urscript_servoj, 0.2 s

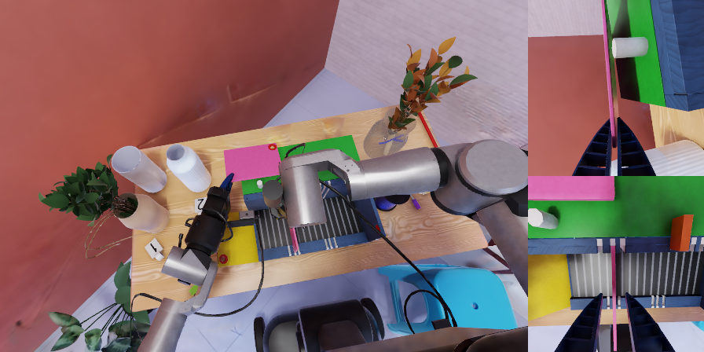R joints -96 -20 81 -82 -81 78 -4, 361 66 187, 15 -1 -99, -3 -100 0, 29. L joints -5 51 -23 -100 -158 0 -20, 495 223 192, 87 -43 -25, -22 11 -97, 6. Camera 199 138 895, 37 -2 -93, -19 -98 -5
servoj([-1.6818, -0.3479, 1.4152, -1.4313, -1.4174, 1.3640, -0.0626]) # right
rq_move(183) # right
servoj([-0.0853, 0.8883, -0.4011, -1.7394, -2.7580, 0.0063, -0.3505]) # left
rq_move(241) # left

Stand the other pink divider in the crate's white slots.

rq_move(179) # right
servoj([-0.0792, 0.9066, -0.3815, -1.7799, -2.7489, -0.0193, -0.3595]) # left
rq_move(255) # left
